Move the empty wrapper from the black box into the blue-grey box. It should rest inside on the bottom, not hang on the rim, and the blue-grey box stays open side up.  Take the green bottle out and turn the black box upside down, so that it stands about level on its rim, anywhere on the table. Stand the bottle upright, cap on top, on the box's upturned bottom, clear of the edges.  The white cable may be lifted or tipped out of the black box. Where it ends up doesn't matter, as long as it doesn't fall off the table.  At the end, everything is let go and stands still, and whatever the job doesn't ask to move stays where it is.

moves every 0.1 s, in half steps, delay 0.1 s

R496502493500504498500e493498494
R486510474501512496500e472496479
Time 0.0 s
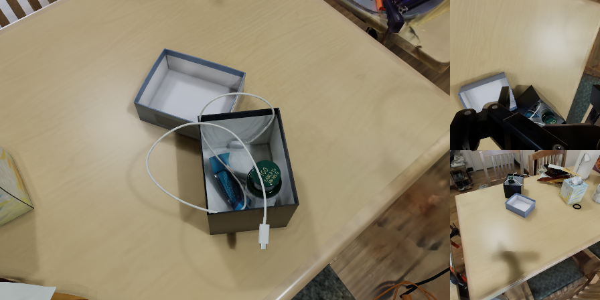C563 R528551372515598489579481442088e591475474

R468522445502524490500e443492456
R447540410505540487500e412492422
R426564380510554486500e390496384
R408594357515564487500e382508345
R399618345522570495500e392524314
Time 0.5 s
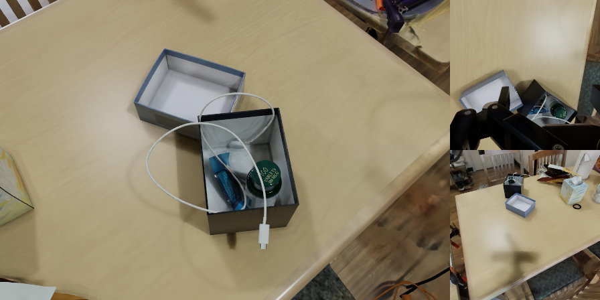C563 R524555365519597488568478430088e583474469

R396632342526574502500e411544294
R399634345526572510500e436560292
R407624355524568520500e467572301
R416604367520560527500e495576322
R434574388516546528500e510570354
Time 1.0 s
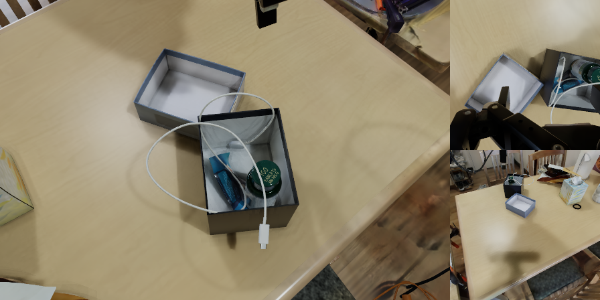C563 R507581340512599496528492404088e568481436

R449542418509532523500e514554398
R463516448503520515500e510534441
R472498471498512508500
R481488483497508503500
R488486489496506501500
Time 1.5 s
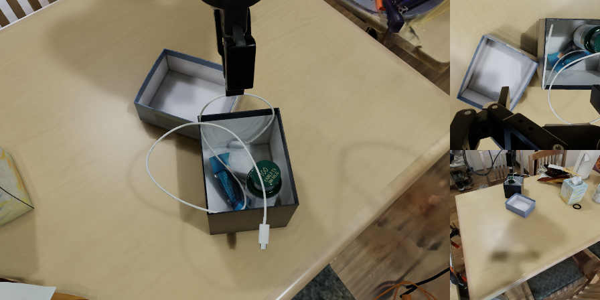C563 R501591328500600502513502401088e570489419

R494490490
R498492489
R500494492
R499498494
hold
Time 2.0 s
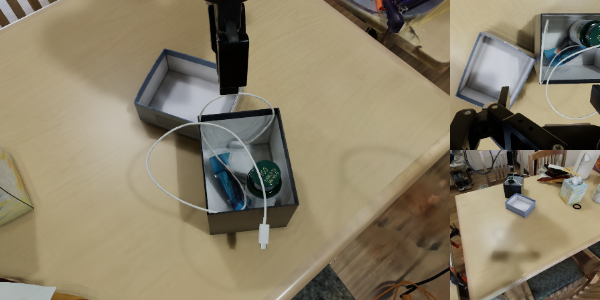C563 R500589327500600500511500401088e570489419

hold
hold
hold
hold
hold
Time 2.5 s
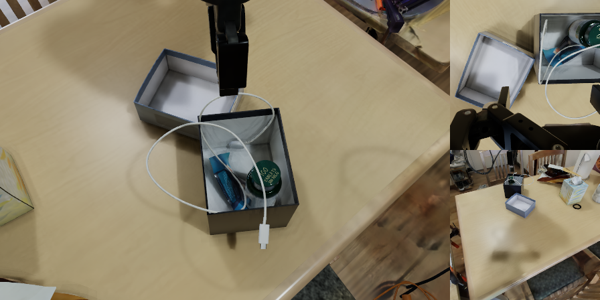C563 R500589327500600500511500401088e570489419

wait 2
R506518501500498500484
R512538503500498500484
R517556506500498500470
R522568509500498500480
R520554509500498498485
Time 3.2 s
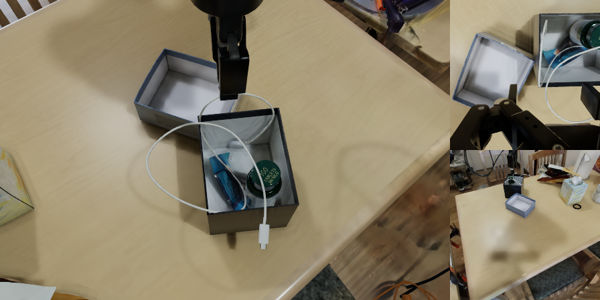C563 R500593327499600500511500401069e570490418

R519548508500498498481
R515540508499496498490
R513538507498496500491
R513532507
R513528507
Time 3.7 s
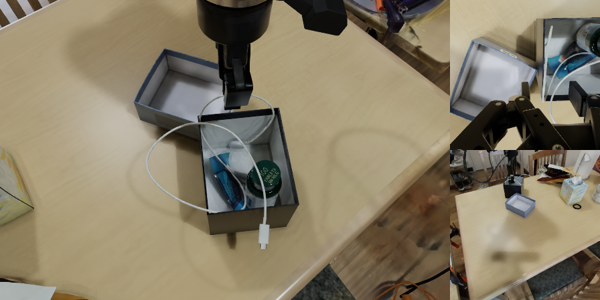C563 R502601327499600501510501401048e571492415

R511524507
R511524507
R511524507
R511526507
R509524506499496498500
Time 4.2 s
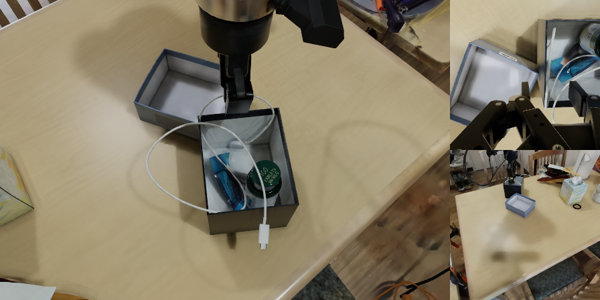C563 R502605327499600501510501400048e571493414

R509518506499496498460
R509512506499494498460
R509508506497494497460
R509504504497494497463
R509504506497494497472
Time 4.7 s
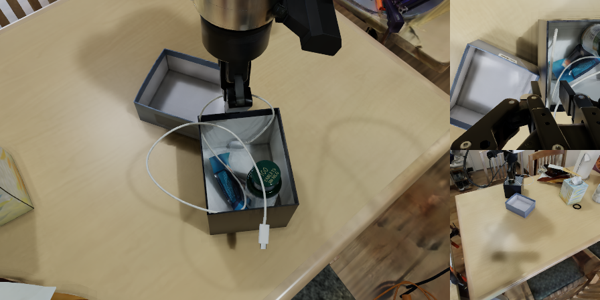C563 R502608327498600501510501400027e571493413

R509504506499494498481
R508502508499496498490
R507500506
R505496505
R503492503
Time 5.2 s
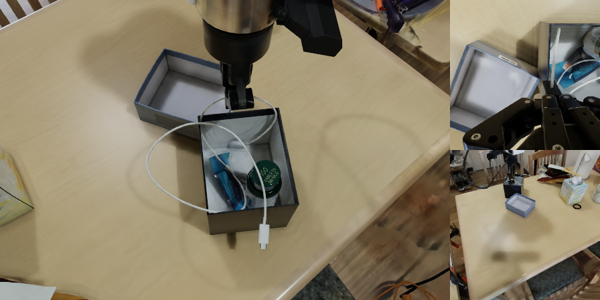C563 R503609328499600501512501401003e571493413

R503492503
R503494503
R501496502
R501500502
hold
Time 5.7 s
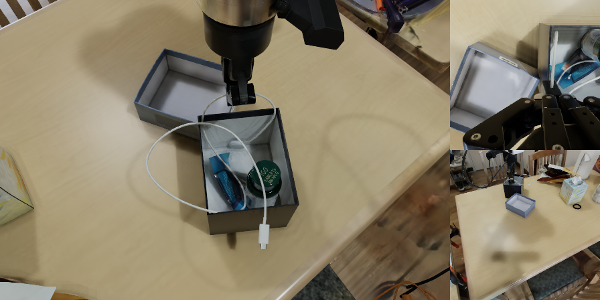C563 R503608328500600500512500401003e571492414

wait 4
R498474500
R498446500
R498418500
R498398501
R499388506
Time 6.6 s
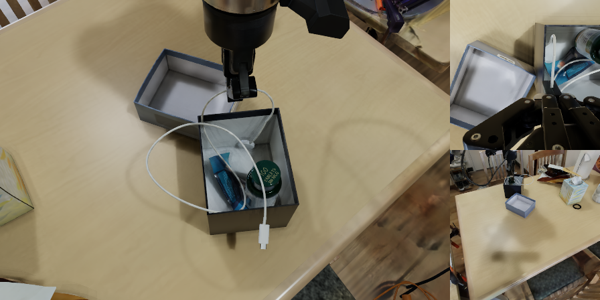C563 R503603327500600498513498401003e571491417

R500388508506502499497
R502390511508504500497
R500394510508504502497
R498396510508504502497
R498398508508504502497
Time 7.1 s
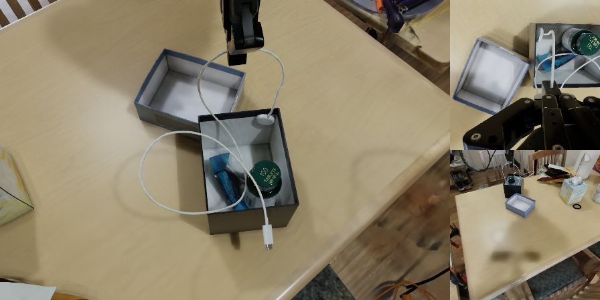C563 R503583327501600496514496401003e571486424

R489400502507502504497
R478402497506500508497
R459418484505496512497
R444432475505492514497
R429458463502486517497
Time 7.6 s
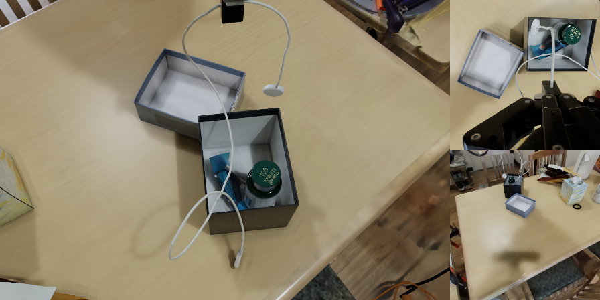C563 R501567326500600494515495401003e571484427

R414480455502482519497
R405502449504480519497
R401514440501480521497
R402518430497480522497
R405518422495480519497
